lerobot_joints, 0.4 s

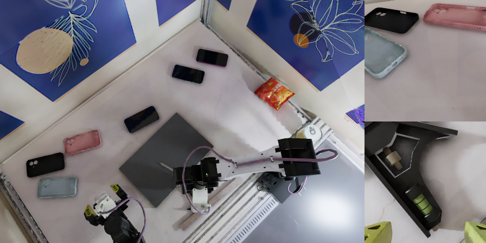R joints 54 104 67 -42 -15 -86, 178 14 46, -11 31 -95, 62 76 18, 49. L joints -8 91 20 48 -12 4, 385 288 84, 92 8 -38, 3 -99 -14, 93. Camera 195 58 999, 22 -20 -96, -66 -75 0
{"right_j1.pos": 54.2, "right_j2.pos": 104.2, "right_j3.pos": 67.2, "right_j4.pos": -41.7, "right_j5.pos": -15.0, "right_j6.pos": -86.4, "right_grip.pos": 53, "left_j1.pos": -7.6, "left_j2.pos": 90.6, "left_j3.pos": 20.0, "left_j4.pos": 48.3, "left_j5.pos": -11.8, "left_j6.pos": 4.4, "left_grip.pos": 100}

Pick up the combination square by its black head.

{"right_j1.pos": 58.5, "right_j2.pos": 109.8, "right_j3.pos": 80.0, "right_j4.pos": -57.8, "right_j5.pos": -10.1, "right_j6.pos": -104.8, "right_grip.pos": 53, "left_j1.pos": -7.6, "left_j2.pos": 90.6, "left_j3.pos": 20.0, "left_j4.pos": 48.3, "left_j5.pos": -11.8, "left_j6.pos": 4.4, "left_grip.pos": 100}
